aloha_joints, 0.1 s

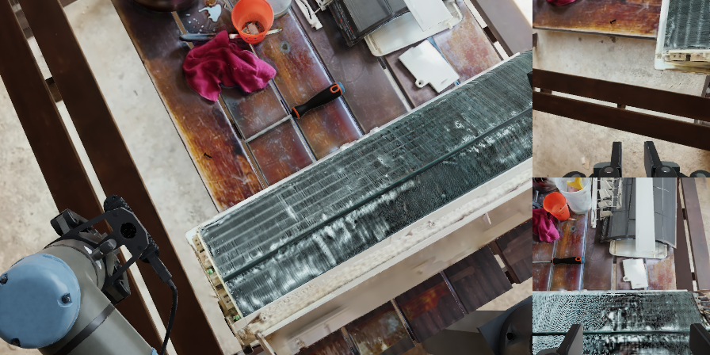R joints -74 -55 -111 -79 83 14, 374 -373 412, 46 -1 -89, -1 -100 1, 88. L joints -77 -77 -113 -66 84 95, 472 242 277, 24 -9 -97, -97 -13 -23, 21. Camera 293 88 1109, 18 -10 -98, -49 -87 0
[-1.346, -1.341, -1.977, -1.159, 1.458, 1.655, 0.24, -1.292, -0.958, -1.936, -1.378, 1.453, 0.250, 1.00]

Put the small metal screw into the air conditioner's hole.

[-1.443, -1.455, -1.950, -1.108, 1.516, 1.864, 0.25, -1.292, -0.958, -1.936, -1.378, 1.453, 0.250, 1.00]
